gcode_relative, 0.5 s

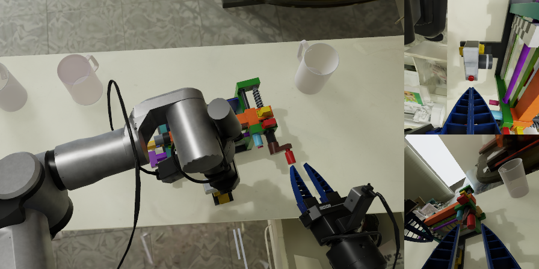R 345 -164 159, 88 43 -20, 27 -80 -54, 35. L 347 -17 146, -3 -24 -97, 95 29 -10, 0. Camera 138 31 1125, 28 1 -96, 2 -100 0

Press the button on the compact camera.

T1 G91 G1 X0.0 Y0.0 Z0.0 A0.0 B0.0 C0.0 S36.0
T2 G91 G1 X-2.5 Y-11.9 Z-31.6
